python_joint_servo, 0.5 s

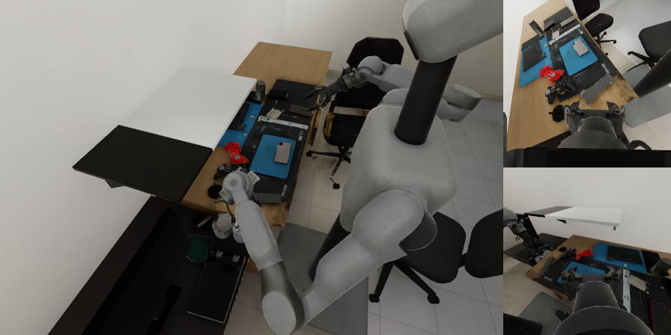R joints 42 -54 -66 124 55 -32 -51, 304 -446 288, 75 32 -57, 40 -92 1, 89. L joints 19 -52 19 -104 16 22 81, 420 33 109, 2 -49 -87, -90 38 -23, 89. Camera 229 561 963, 22 -61 -76, -94 -33 0
right.servo_j([0.730, -0.939, -1.154, 2.156, 0.967, -0.550, -0.886])
right.gripper.move(0.089)
left.servo_j([0.333, -0.914, 0.325, -1.821, 0.280, 0.376, 1.413])
left.gripper.move(0.089)

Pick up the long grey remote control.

left.servo_j([0.099, -1.035, 0.647, -1.702, 0.254, 0.100, 1.392])
